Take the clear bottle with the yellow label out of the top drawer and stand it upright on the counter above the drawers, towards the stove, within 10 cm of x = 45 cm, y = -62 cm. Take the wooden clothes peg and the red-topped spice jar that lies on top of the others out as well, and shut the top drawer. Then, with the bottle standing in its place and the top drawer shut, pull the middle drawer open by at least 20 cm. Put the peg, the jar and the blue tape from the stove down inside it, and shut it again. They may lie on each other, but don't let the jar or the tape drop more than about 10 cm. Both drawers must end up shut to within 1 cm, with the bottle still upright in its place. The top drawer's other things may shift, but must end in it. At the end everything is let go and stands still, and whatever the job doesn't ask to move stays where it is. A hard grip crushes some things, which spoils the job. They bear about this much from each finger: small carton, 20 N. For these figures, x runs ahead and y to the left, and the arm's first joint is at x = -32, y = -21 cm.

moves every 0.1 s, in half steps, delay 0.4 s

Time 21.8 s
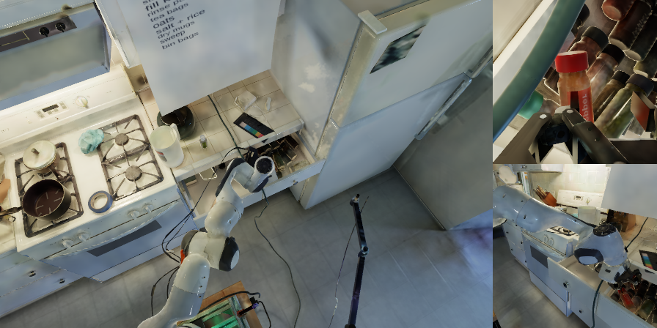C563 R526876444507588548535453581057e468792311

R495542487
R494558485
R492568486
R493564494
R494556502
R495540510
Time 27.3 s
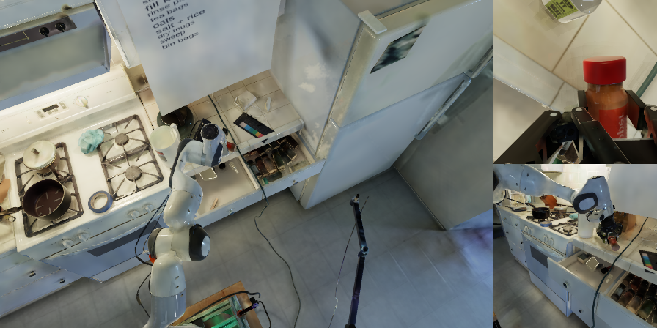C563 R470844456506592539543463582043e443775313

R493504515
R494502517
R494502517
R494496517
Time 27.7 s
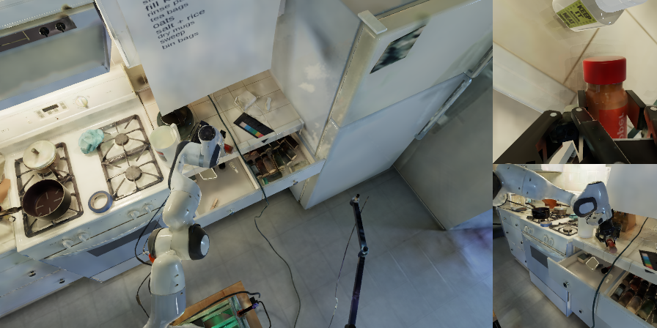C563 R467850456506593537544464582043e442778314

R494496517
R494498517
R494504517
R493504515
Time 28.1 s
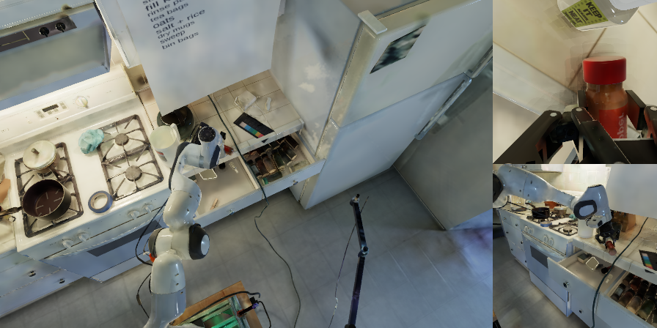C563 R467853456506593536544465583043e442779314

R493504515
R494504513
R493504511
R493504511
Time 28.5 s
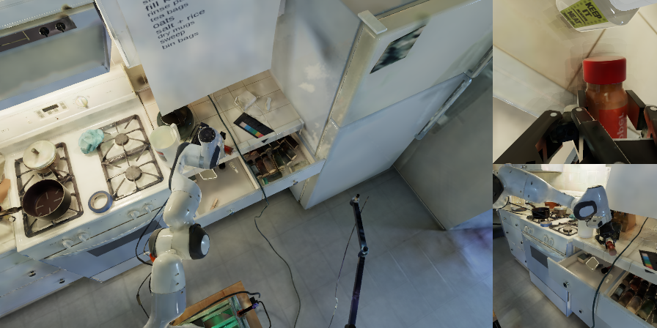C563 R467853456507593537544464582043e442780314

R493504511
R495504508
R495504508502500499514
R494504507500500500513
R496504506500500500513
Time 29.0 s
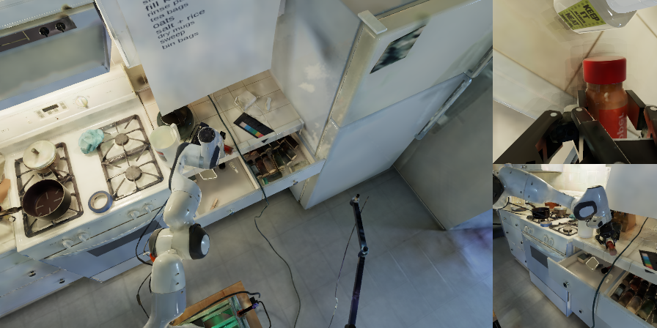C563 R467853457507592538544463582043e442781314

R496502506500500500508
R498494505
R496492501
R497494499
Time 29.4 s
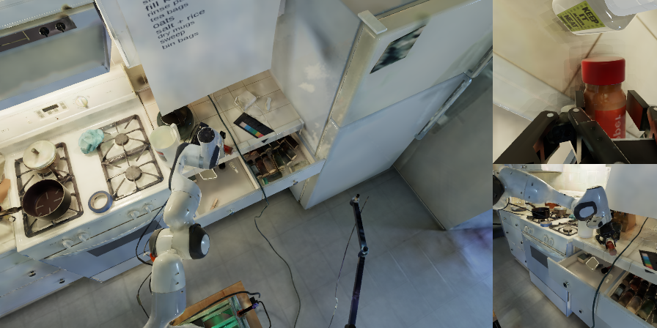C563 R467854458507592538544463582052e442781315

R497494497
R499494496
R499496496
R499496498
